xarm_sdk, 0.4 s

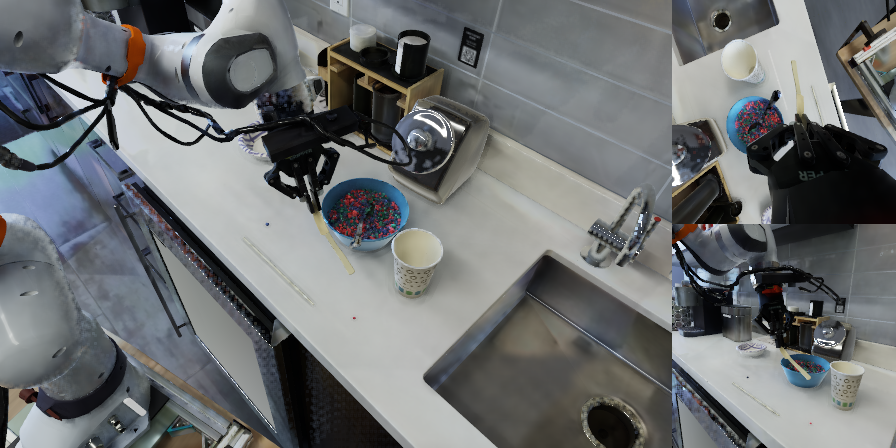R 391 -181 161, -6 -30 -95, -82 55 -12, 9. Camera -76 -512 741, 57 35 -74, 52 -85 0
arm.set_servo_cartesian([391.0, -180.8, 161.3, -173.0, -16.2, -125.9])
arm.set_gripper_position(87)

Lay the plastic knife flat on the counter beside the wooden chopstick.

arm.set_servo_cartesian([380.5, -133.1, 111.0, -177.7, -31.7, -111.1])
arm.set_gripper_position(4)
